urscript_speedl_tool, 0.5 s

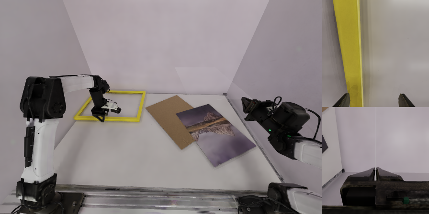R 396 331 442, -10 3 99, 1 -100 3, 1. L -344 537 516, -1 100 -8, 1 -8 -100, 59. Camera 590, 1 66 76, 100 -1 0

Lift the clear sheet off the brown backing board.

speedl(in_tool([0.002, -0.001, 0.001, 0.00, 0.00, 0.00]), a=5) # right
rq_move(255) # right
speedl(in_tool([0.009, 0.011, -0.028, 0.00, 0.00, 0.00]), a=5) # left
rq_move(87) # left
